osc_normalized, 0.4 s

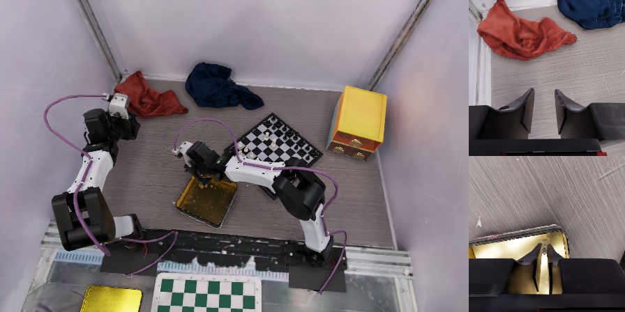R 236 117 51, 30 52 -80, 87 -49 1, 10. L 372 362 166, 90 -13 -41, -15 -99 0, 32. Camera -195 -34 991, 49 3 -87, 8 -100 1

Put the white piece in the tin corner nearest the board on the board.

[0.370, -0.244, 0.329, 0.039, -0.039, -0.171, 1.00, 0.000, 0.000, 0.000, 0.000, 0.000, 0.000, 0.26]
